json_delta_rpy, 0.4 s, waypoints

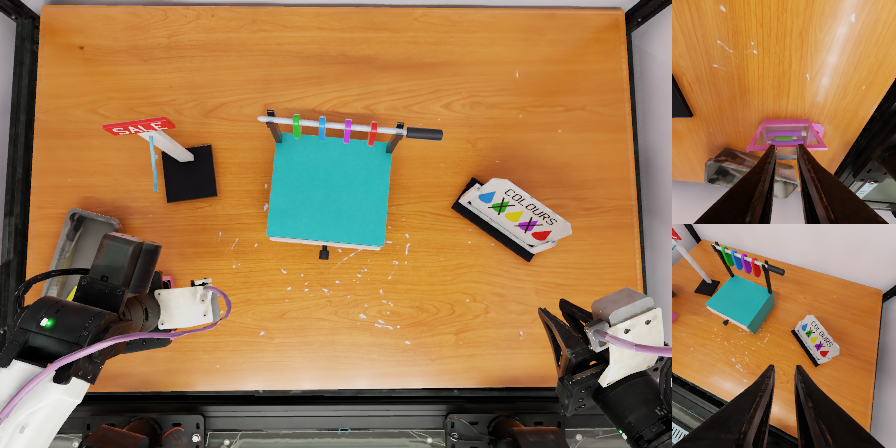R 235 -262 281, 65 25 -72, 35 -94 0, 18. L 227 251 100, 1 4 -100, -99 -16 -1, 20. Camera 298 -3 755, 8 -2 -100, 0 -100 2

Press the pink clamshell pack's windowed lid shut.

{"right": {"position": {"x": 0.1, "y": 0.0, "z": 0.1}, "rotation": {"roll": 0.0, "pitch": -0.1, "yaw": 0.0}, "grip": 0.20}, "left": {"position": {"x": -13.6, "y": -2.4, "z": 2.5}, "rotation": {"roll": -17.0, "pitch": -1.9, "yaw": 19.7}, "grip": 0.16}}
